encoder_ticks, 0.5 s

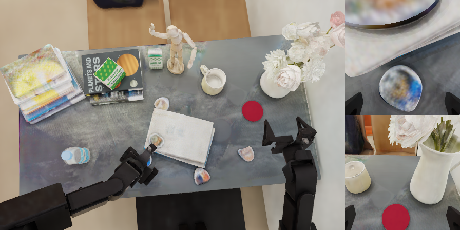R joints 9 13 -11 -125 -16 1 49, 385 -285 215, 93 0 -36, 0 -100 0, 99. L joints 51 -51 -101 114 60 27 -44, 304 180 37, 20 -22 -95, -72 -69 0, 89. Camera 315 70 1002, 16 -2 -99, -10 -100 0
2146,2192,1927,624,1864,2062,2609,99,2623,1466,894,3346,2734,2350,1545,89

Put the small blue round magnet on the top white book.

2146,2192,1927,624,1864,2062,2609,99,2605,1488,887,3290,2732,2329,1573,89
